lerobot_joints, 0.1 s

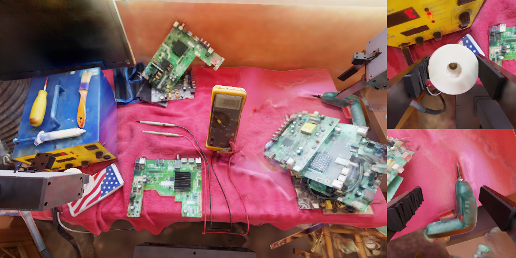R joints 157 -58 -107 -34 34 99 -66, 676 -429 98, 3 23 -97, 92 -39 -7, 72. L joints 73 100 -60 -109 21 120 -36, 372 278 120, 31 0 -95, 0 -100 0, 52. Camera 294 -10 529, 46 4 -89, 4 -100 -2
{"right_j1.pos": 156.8, "right_j2.pos": -58.2, "right_j3.pos": -106.5, "right_j4.pos": -34.2, "right_j5.pos": 33.7, "right_j6.pos": 99.1, "right_j7.pos": -66.5, "right_grip.pos": 75, "left_j1.pos": 72.6, "left_j2.pos": 100.2, "left_j3.pos": -59.9, "left_j4.pos": -109.1, "left_j5.pos": 21.0, "left_j6.pos": 120.5, "left_j7.pos": -35.6, "left_grip.pos": 54}

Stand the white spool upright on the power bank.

{"right_j1.pos": 158.6, "right_j2.pos": -56.8, "right_j3.pos": -108.7, "right_j4.pos": -30.7, "right_j5.pos": 32.5, "right_j6.pos": 96.2, "right_j7.pos": -73.4, "right_grip.pos": 73, "left_j1.pos": 72.8, "left_j2.pos": 100.0, "left_j3.pos": -59.9, "left_j4.pos": -109.3, "left_j5.pos": 20.9, "left_j6.pos": 120.3, "left_j7.pos": -35.4, "left_grip.pos": 12}
